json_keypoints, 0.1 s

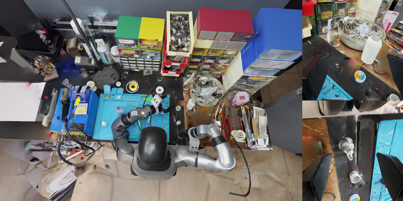R 120 -170 73, -5 31 -95, 2 95 30, 57. L 305 -73 135, 54 -82 -20, -80 -57 21, 72. Camera -30 11 1007, 36 2 -93, 5 -100 0
{"right": {"points": [126.6, -206.6, 187.1, 119.4, -206.7, 61.3, 121.2, -133.3, 84.8]}, "left": {"points": [240.9, 25.5, 158.8, 268.4, -99.3, 144.7, 342.0, -46.8, 125.7]}}

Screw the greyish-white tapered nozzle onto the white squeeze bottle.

{"right": {"points": [126.2, -185.6, 188.0, 136.1, -204.6, 63.7, 115.2, -130.7, 75.0]}, "left": {"points": [261.7, -40.3, 140.1, 289.8, -163.8, 118.1, 364.0, -110.3, 105.9]}}
